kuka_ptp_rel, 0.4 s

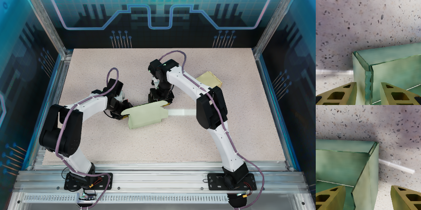R joints 37 137 124 -77 -15 23, 347 9 62, -16 21 -96, 23 -94 -25, 48. L joints -18 96 55 -31 18 -38, 310 151 37, 18 -37 -91, 27 -87 41, 26. Camera -167 7 946, 50 0 -86, 0 -100 0

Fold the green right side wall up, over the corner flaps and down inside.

R: PTP_REL {A1 0.05, A2 -0.13, A3 0.10, A4 -0.20, A5 -0.03, A6 -0.12}
R: GRIP(47.7)
L: GRIP(26.3)
